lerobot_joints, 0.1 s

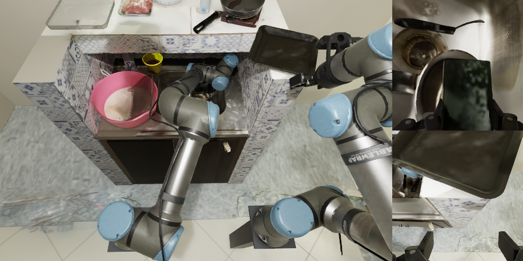R joints -72 -53 -112 -79 84 14, 367 -334 579, 48 2 -88, 3 -100 0, 88. L joints -111 -159 -43 -62 116 -120, 821 -48 102, 25 40 -88, 94 12 32, 59. Camera -116 42 1085, 53 -2 -85, -2 -100 2
{"right_j1.pos": -71.9, "right_j2.pos": -53.2, "right_j3.pos": -111.6, "right_j4.pos": -78.6, "right_j5.pos": 83.7, "right_j6.pos": 14.3, "right_grip.pos": 100, "left_j1.pos": -110.8, "left_j2.pos": -159.1, "left_j3.pos": -43.3, "left_j4.pos": -61.7, "left_j5.pos": 115.7, "left_j6.pos": -120.3, "left_grip.pos": 68}

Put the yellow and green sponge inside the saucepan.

{"right_j1.pos": -71.9, "right_j2.pos": -53.2, "right_j3.pos": -111.6, "right_j4.pos": -78.6, "right_j5.pos": 83.7, "right_j6.pos": 14.3, "right_grip.pos": 100, "left_j1.pos": -110.1, "left_j2.pos": -162.7, "left_j3.pos": -35.3, "left_j4.pos": -70.6, "left_j5.pos": 113.0, "left_j6.pos": -119.3, "left_grip.pos": 22}
